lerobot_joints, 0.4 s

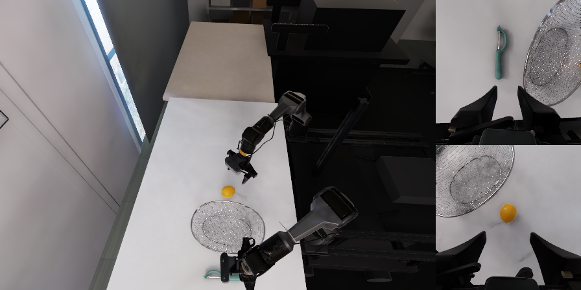R joints 52 123 -111 1 66 3, 330 89 133, 20 21 -96, 71 -70 0, 88. L joints 31 101 -74 -9 69 27, 291 453 125, 6 -11 -99, 11 -99 12, 41. Camera 371 617 1001, 5 -62 -78, -100 -9 0
{"right_j1.pos": 51.8, "right_j2.pos": 123.2, "right_j3.pos": -111.2, "right_j4.pos": 1.1, "right_j5.pos": 65.6, "right_j6.pos": 3.3, "right_grip.pos": 88, "left_j1.pos": 31.2, "left_j2.pos": 101.3, "left_j3.pos": -74.3, "left_j4.pos": -8.9, "left_j5.pos": 69.0, "left_j6.pos": 26.9, "left_grip.pos": 41}

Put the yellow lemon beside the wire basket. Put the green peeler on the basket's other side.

{"right_j1.pos": 51.6, "right_j2.pos": 122.8, "right_j3.pos": -112.0, "right_j4.pos": 1.2, "right_j5.pos": 67.3, "right_j6.pos": 3.1, "right_grip.pos": 88, "left_j1.pos": 31.4, "left_j2.pos": 100.9, "left_j3.pos": -74.4, "left_j4.pos": -8.1, "left_j5.pos": 69.9, "left_j6.pos": 26.5, "left_grip.pos": 42}
